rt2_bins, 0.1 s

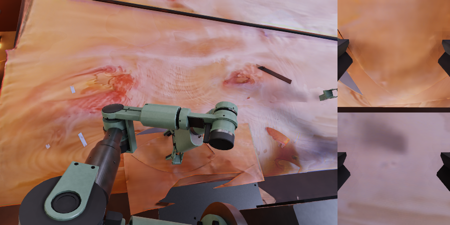R 400 -464 34, 24 -1 -97, -2 -100 1, 75. L 270 226 -12, 5 38 -92, -100 2 -5, 75. Camera 38 296 755, 43 -11 -89, -11 -99 6

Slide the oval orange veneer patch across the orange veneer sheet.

0 128 128 128 128 128 128 0 127 128 128 128 128 128 0
